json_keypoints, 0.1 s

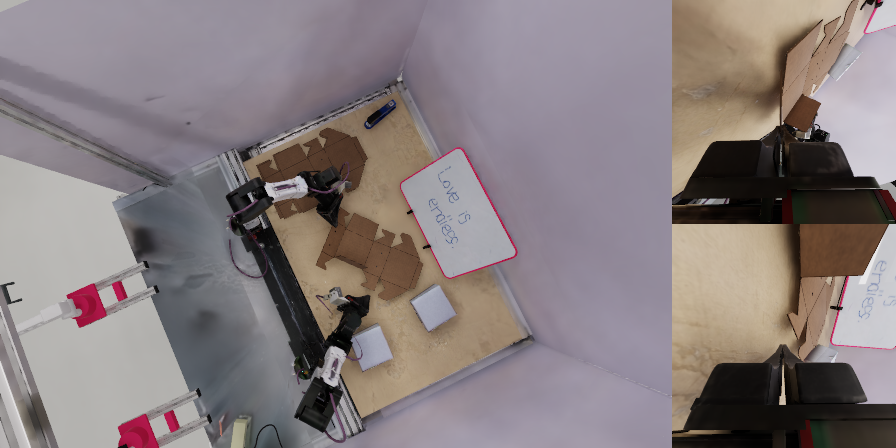R 274 -143 30, 62 50 -60, 64 11 76, 0. L 296 162 71, 22 -74 -64, 52 -46 72, 2. Camera 236 43 1490, 4 8 -100, 89 -45 0
{"right": {"points": [199.8, -202.9, 102.1, 267.9, -143.8, 22.3, 280.8, -141.5, 37.4]}, "left": {"points": [269.2, 250.9, 147.4, 301.4, 157.2, 78.8, 290.1, 167.4, 63.1]}}

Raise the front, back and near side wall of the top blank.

{"right": {"points": [205.0, -200.3, 94.1, 271.7, -138.1, 15.4, 284.2, -135.4, 30.7]}, "left": {"points": [269.3, 250.9, 147.5, 300.9, 157.7, 78.2, 290.6, 167.0, 63.8]}}
